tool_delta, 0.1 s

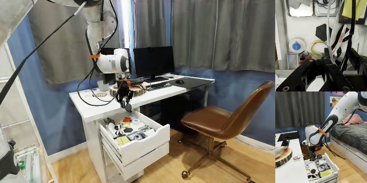R -105 320 810, -1 100 -2, -81 -2 -58, 35. Camera 369, -2 28 96, 100 6 0

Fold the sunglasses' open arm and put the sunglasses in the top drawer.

R532495529502499498486
